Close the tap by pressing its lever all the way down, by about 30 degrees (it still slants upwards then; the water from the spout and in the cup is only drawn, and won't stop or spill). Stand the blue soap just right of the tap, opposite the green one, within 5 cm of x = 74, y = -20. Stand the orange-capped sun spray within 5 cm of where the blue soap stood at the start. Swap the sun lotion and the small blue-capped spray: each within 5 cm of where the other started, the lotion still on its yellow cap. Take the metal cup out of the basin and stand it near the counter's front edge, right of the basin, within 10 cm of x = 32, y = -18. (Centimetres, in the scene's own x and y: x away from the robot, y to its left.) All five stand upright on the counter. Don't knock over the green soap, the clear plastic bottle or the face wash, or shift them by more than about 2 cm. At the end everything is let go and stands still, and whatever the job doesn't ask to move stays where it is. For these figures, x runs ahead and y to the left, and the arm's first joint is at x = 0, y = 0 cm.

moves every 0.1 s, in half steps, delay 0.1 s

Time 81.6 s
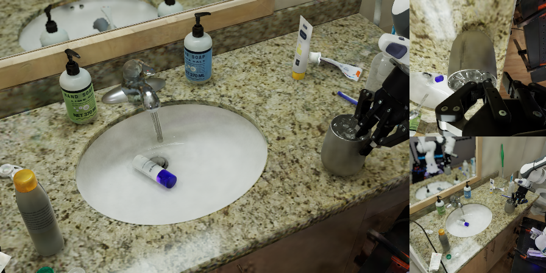C545 R570673413456587479536496407031e609546329

R513464515497502499512
R514438540501512496500
R517416562501522491500
R509406596503538482500
R499404620501552477500
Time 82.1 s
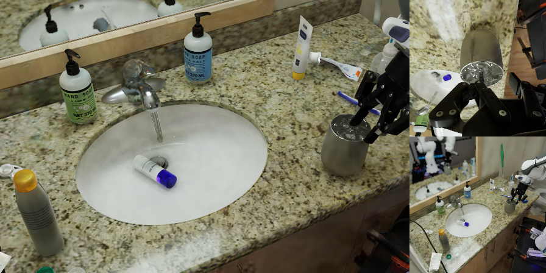C545 R571665419456588484529497404048e610546327

R489418641500562473500
R484434658499568469500
R485462676496570468500
R486482691492572469500
R486504699489570472500
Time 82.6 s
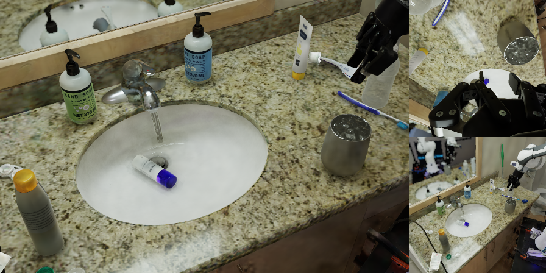C545 R568648443466594503488499401048e606546330

R487516703488570474500
R484524693487568477506
R481524684487566477506
R476518665487566479507
R470512645485566479500
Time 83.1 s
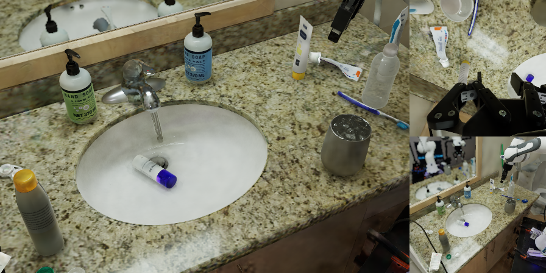C545 R565646474482598510447499415054e598547354

R463502624482566483500
R457496612480568483500
R457494597480564483500
R460496586481560485500
R470502566483548486500
